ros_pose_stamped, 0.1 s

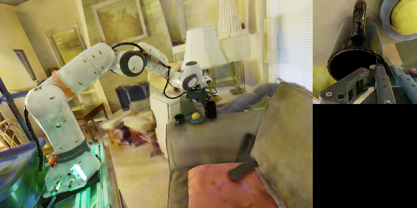R 802 220 348, 27 20 -94, -55 84 2, 7. Camera 190 -641 801, 28 90 -33, 90 -37 -24
pose: {position: {x: 0.8024, y: 0.2201, z: 0.3483}, orientation: {x: -0.279, y: 0.945, z: 0.057, w: 0.161}}
gripper: {position: 0.0075}

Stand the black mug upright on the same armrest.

pose: {position: {x: 0.8078, y: 0.2181, z: 0.3493}, orientation: {x: -0.273, y: 0.948, z: 0.045, w: 0.160}}
gripper: {position: 0.0000}
